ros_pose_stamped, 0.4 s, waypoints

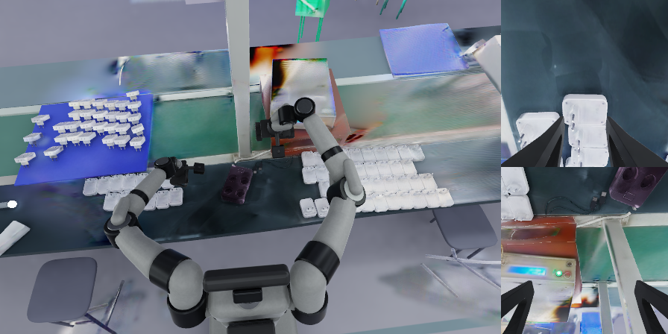R 561 -130 365, 34 1 -94, -2 100 1, 90. L 519 249 143, 2 -8 -100, -100 -2 -1, 37. Camera -138 -11 1255, 54 -2 -84, -7 -100 -2
right_pose: {position: {x: 0.5607, y: -0.1299, z: 0.3649}, orientation: {x: -0.008, y: 0.985, z: 0.005, w: 0.172}}
right_gripper: {position: 0.0900}
left_pose: {position: {x: 0.5195, y: 0.2490, z: 0.1434}, orientation: {x: 0.713, y: -0.700, z: 0.035, w: 0.025}}
left_gripper: {position: 0.0372}

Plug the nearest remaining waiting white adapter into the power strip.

right_pose: {position: {x: 0.5606, y: -0.1298, z: 0.3648}, orientation: {x: -0.009, y: 0.985, z: 0.005, w: 0.172}}
right_gripper: {position: 0.0896}
left_pose: {position: {x: 0.5412, y: 0.3196, z: 0.1084}, orientation: {x: 0.712, y: -0.702, z: 0.001, w: -0.002}}
left_gripper: {position: 0.0376}
